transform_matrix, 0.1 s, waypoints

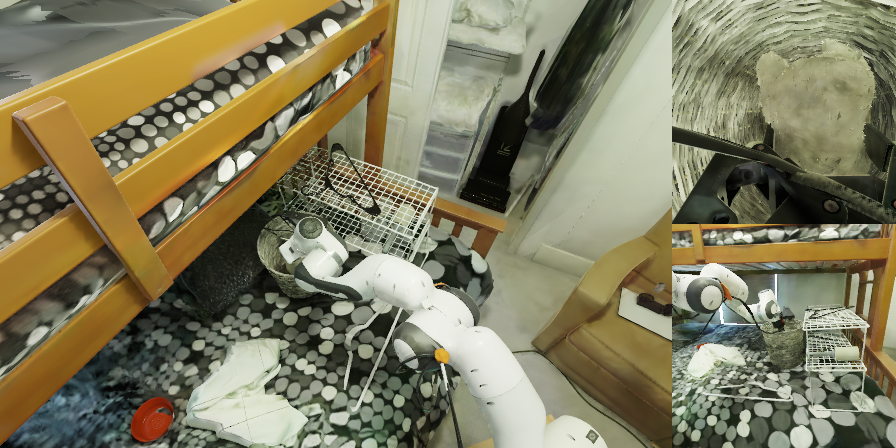R 825 319 171, 45 4 -89, -36 -90 -23, 76. Camera 21 418 1213, 65 -19 -74, -28 -96 0
matrix: 0.814 -0.362 0.454 0.825 -0.425 -0.904 0.041 0.319 0.396 -0.226 -0.890 0.171; gripper: 0.076

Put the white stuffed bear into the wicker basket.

matrix: 0.812 -0.348 0.469 0.831 -0.426 -0.902 0.069 0.322 0.399 -0.256 -0.881 0.131; gripper: 0.035
